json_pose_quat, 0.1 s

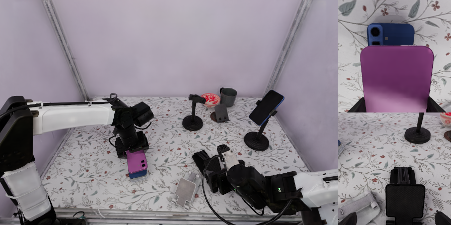R 183 -151 103, 78 38 -49, 43 -90 -2, 93. L 249 158 98, 12 -3 -99, 33 -94 7, 71. Camera -174 4 668, 76 3 -64, 2 -100 -2
{"right": {"position": [0.183, -0.151, 0.103], "rotation": [0.118, -0.844, -0.187, -0.489], "gripper": 0.093}, "left": {"position": [0.249, 0.158, 0.098], "rotation": [0.025, 0.984, 0.168, 0.055], "gripper": 0.071}}

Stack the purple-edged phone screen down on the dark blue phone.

{"right": {"position": [0.183, -0.166, 0.090], "rotation": [0.092, -0.850, -0.175, -0.489], "gripper": 0.094}, "left": {"position": [0.263, 0.170, 0.053], "rotation": [-0.028, 0.979, 0.158, 0.122], "gripper": 0.056}}
